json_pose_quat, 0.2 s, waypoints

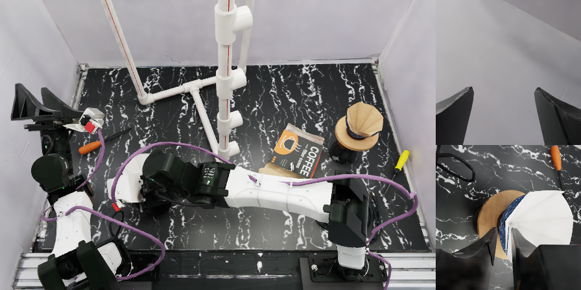R 146 218 221, 15 80 -58, 88 16 45, 15. L 301 435 405, 83 9 54, 55 -21 -81, 69. Camera -171 20 976, 50 2 -86, 1 -100 -2
{"right": {"position": [0.146, 0.218, 0.221], "rotation": [0.179, -0.494, -0.739, -0.422], "gripper": 0.015}, "left": {"position": [0.301, 0.435, 0.405], "rotation": [0.568, -0.394, 0.269, -0.671], "gripper": 0.069}}

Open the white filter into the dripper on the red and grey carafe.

{"right": {"position": [0.141, 0.214, 0.231], "rotation": [0.178, -0.495, -0.737, -0.424], "gripper": 0.016}, "left": {"position": [0.301, 0.435, 0.404], "rotation": [0.568, -0.394, 0.269, -0.670], "gripper": 0.070}}
